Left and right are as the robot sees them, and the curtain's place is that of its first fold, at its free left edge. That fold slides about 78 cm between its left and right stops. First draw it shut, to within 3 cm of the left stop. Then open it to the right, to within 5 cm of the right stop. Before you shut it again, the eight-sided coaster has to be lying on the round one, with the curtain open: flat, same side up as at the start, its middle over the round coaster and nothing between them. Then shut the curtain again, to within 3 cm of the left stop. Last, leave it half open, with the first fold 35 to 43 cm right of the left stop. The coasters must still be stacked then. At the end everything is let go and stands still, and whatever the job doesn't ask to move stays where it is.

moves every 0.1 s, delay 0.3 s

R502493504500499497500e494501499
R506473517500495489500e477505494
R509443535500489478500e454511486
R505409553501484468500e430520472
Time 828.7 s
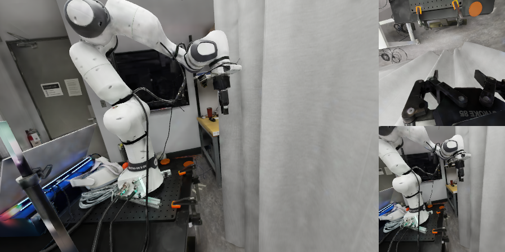C516 R537537407501599485512515598088e421438396

R493382564504481460500e414531456
R487407546505487469500e430528461
R475404543508486468500e433536450
R469408539511485469500e442540443
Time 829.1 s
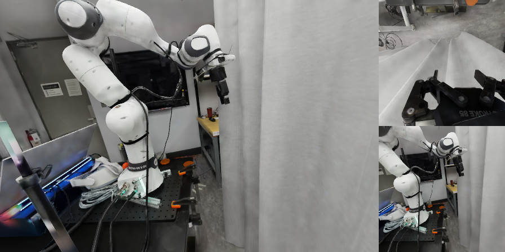C516 R541518422527596488501512599088e411442391

R465412537512485470500e452541440
R467432527511488477500e464536448
R476462512507493486500e477526465
R489486501504497493500
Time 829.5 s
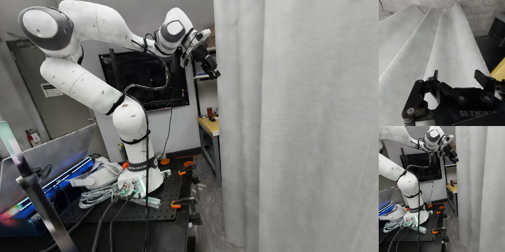C516 R536492436554584501489506599088e395449380

R499498497502500497500
R503502497
R503501498
R503499498
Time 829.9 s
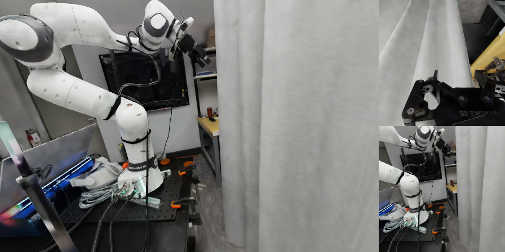C516 R528478441565575512481501598088e387457370

R502499499
hold
hold
hold
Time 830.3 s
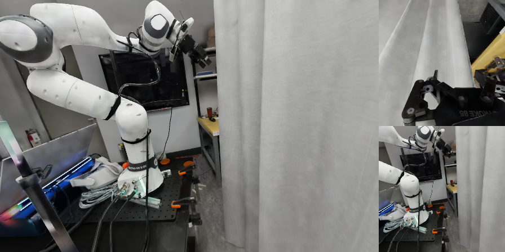C516 R529478440566574512482500598088e387457369

hold
R502499504
R504497508
R511493518500500498500
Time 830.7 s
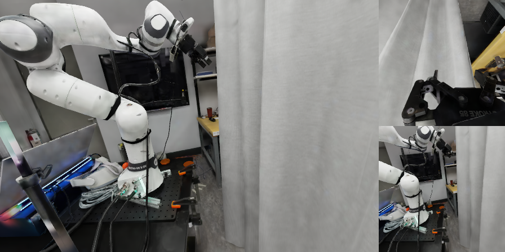C516 R529478441566574512482500598088e387457369

R517490527500500497500
R526487535500500497500
R533486540499501497500
R541487534
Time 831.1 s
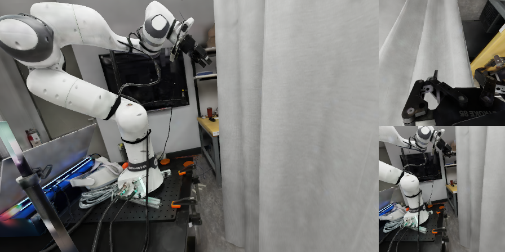C516 R530477443567573514481499598088e389455370

R547489528
R548492519
R547493514
R538494513
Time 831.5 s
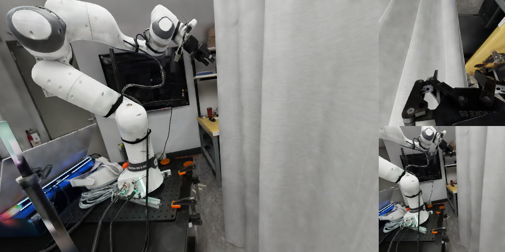C516 R536475452570570515480499598088e395450374

R530494512
R520494514
R513493516
R508494520
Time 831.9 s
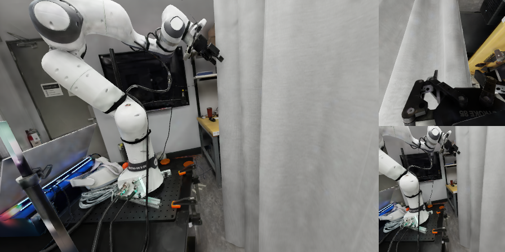C516 R548475456569571514481499598088e405444381

R505494522
R503495527
R502495533
R500495544
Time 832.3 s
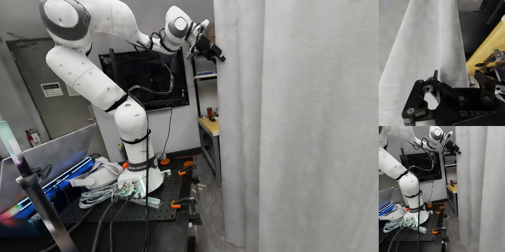C516 R550475461569571514481499598088e408442384

R499495553
R497495564
R495495571
R493495578
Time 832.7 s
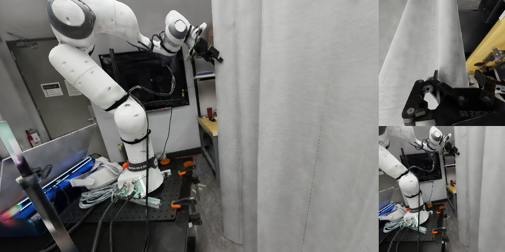C516 R549474469570570514481500598088e410441386

R492495581
R491495582
R491495581
R491495578
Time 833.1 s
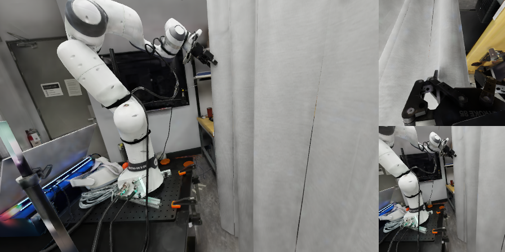C516 R544475488571569513481501598088e417439393

R491495575501500503500
R493495567502500503500
R495495561502500504500
R498495549502501504500
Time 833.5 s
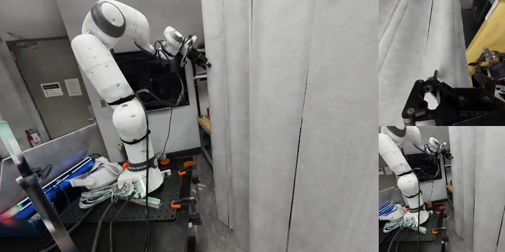C516 R538475512572569512481502598088e429438402

R500495541501501504500
R503495530501500504500
R505495523501500504500
R507496515501500503500
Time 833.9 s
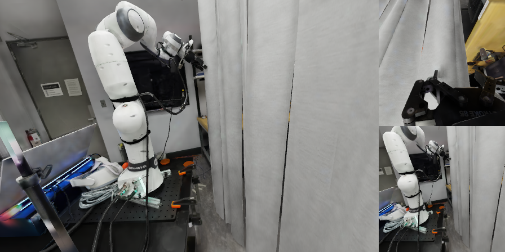C516 R534474527572569512482501598088e440439407

R508496511
R508496511501498502500
R507495511501498502500
R507495510501498502500
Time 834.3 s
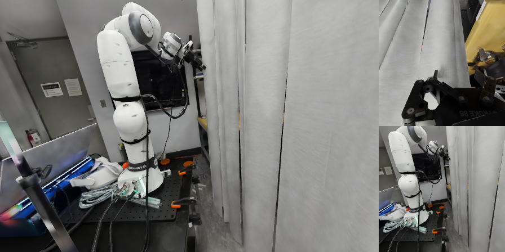C516 R534474530571569511483501599088e445439410

R507495510501498502500
R507495510501498502500
R507495510501498502500
R506495509501498502500
R505495507501498502500
R505495503501498502500
R504496499501498502500
R504496493501498502500
R505496488501498502500
R506496483501498502500
R508496478
R507498474
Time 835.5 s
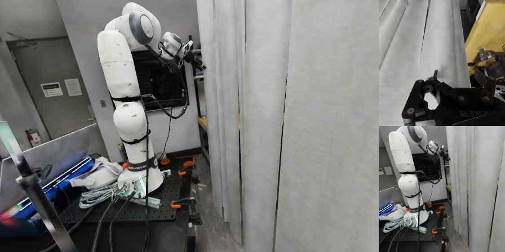C516 R534474530570570512483500599088e444439409

R504499472
R502499468
R503499463
R505499453
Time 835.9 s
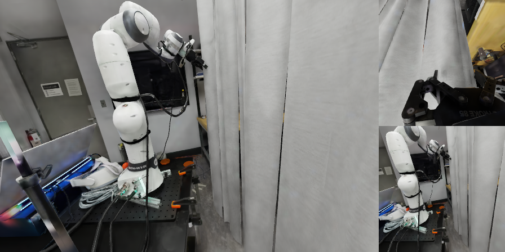C516 R537473526570570514482498598088e441439407

R508499445497500500500
R509499437497501500500
R511499431497501500500
R512499427
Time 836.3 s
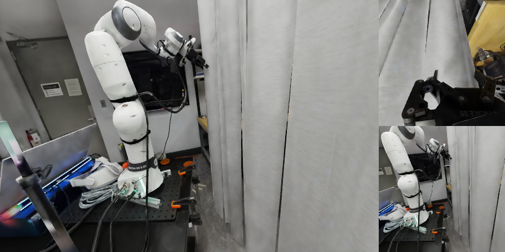C516 R537474519569571515481498598088e434438404

R512500426
R511500426
R510501428
R509501428
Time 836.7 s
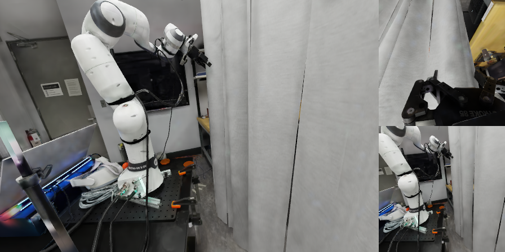C516 R541473502569571514481499598088e424438398

R509502429
R509502427
R510502426
R510502424
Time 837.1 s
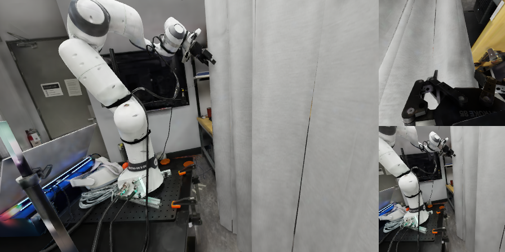C516 R544473484570571513482500598088e415440391

R510502422
R510502420
R510503420
R510503420
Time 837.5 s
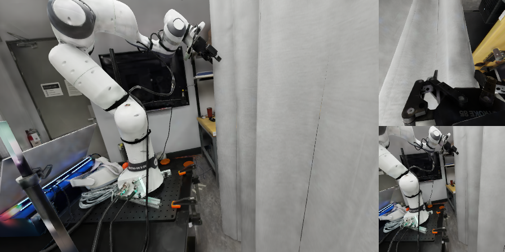C516 R548473463570571512482500598088e408442384

R509503421
R509502421
R508502422
R508502423
